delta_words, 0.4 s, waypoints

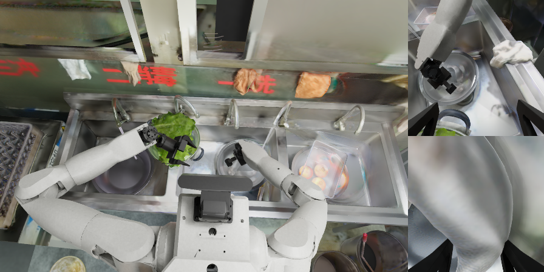R 235 1515 558, 12 99 0, -45 5 89, 49. L -54 1091 423, 80 56 -23, -35 11 -93, 84. Camera 1310, 0 90 43, 100 0 0

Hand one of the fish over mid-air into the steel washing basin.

R left 1 tipaway 0 close 13 L right 29 up 8 near 23 ccw 11 tipright 20 close 1
